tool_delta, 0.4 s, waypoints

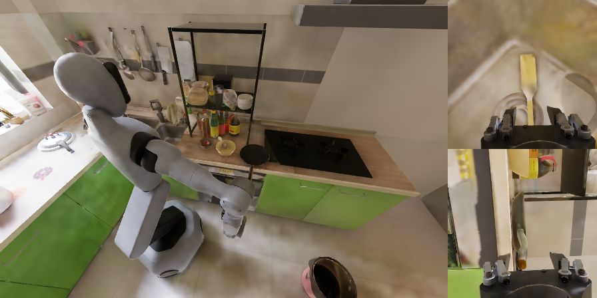R 155 819 552, 39 -3 92, -1 -100 -3, 65. L -843 971 1194, 37 90 23, 49 2 -87, 50. Camera 861, 0 69 72, 100 0 0

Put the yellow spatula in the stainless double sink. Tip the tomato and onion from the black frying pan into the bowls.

R497501484501497500499 L505499487500500500501
